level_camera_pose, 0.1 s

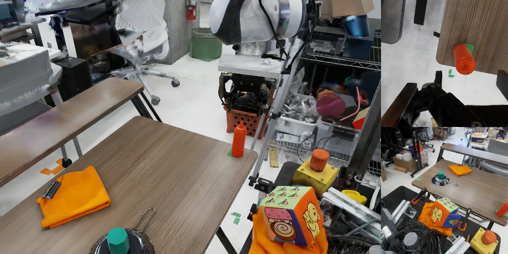R 142 416 696, 0 100 -1, -96 0 29, 71. Camera 563, 0 55 83, 100 0 0
R535604424500600499404500529071

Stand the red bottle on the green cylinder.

R535607426501600500404501527072
